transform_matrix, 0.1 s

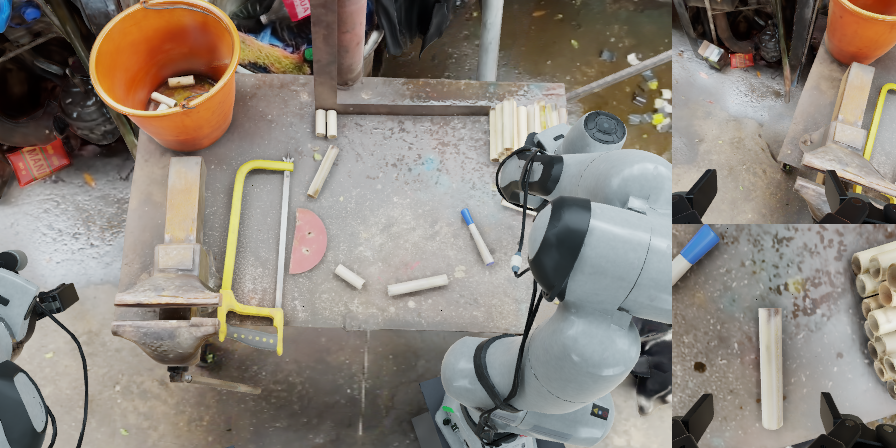R 345 -575 58, 0 0 -100, 79 -61 1, 89. L 344 355 397, 47 -2 -88, 1 -100 3, 90. Camera 3 -8 1372, 31 -10 -95, -30 -95 0
right matrix: 0.615 0.789 0.005 0.345 0.789 -0.615 -0.003 -0.575 0.000 0.006 -1.000 0.058; gripper: 0.089
left matrix: 0.884 0.012 0.466 0.344 0.025 -0.999 -0.022 0.355 0.466 0.031 -0.884 0.397; gripper: 0.090

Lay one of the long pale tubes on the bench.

right matrix: 0.610 0.793 0.003 0.345 0.793 -0.610 -0.006 -0.577 -0.003 0.006 -1.000 0.058
